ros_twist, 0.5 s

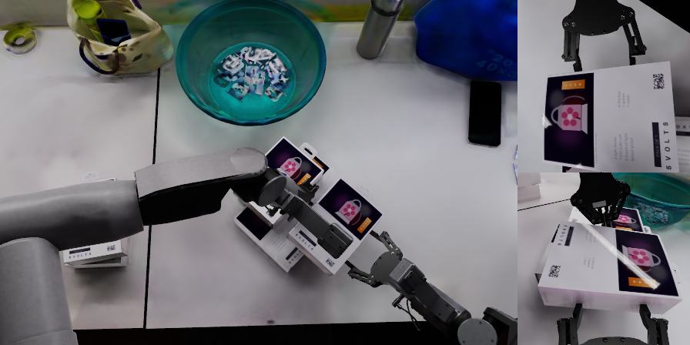R 289 -222 99, 67 60 -45, 71 -69 14, 70. L 380 -116 121, 8 -41 -91, -68 64 -35, 0. Camera 147 -9 1021, 32 -1 -95, -2 -100 0

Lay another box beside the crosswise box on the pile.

right_twist: {linear: {x: 0.001, y: 0.000, z: -0.023}, angular: {x: 0.00, y: 0.00, z: 0.01}}
right_gripper: {position: 0.070}
left_twist: {linear: {x: -0.001, y: -0.001, z: -0.022}, angular: {x: 0.01, y: 0.00, z: 0.00}}
left_gripper: {position: 0.000}
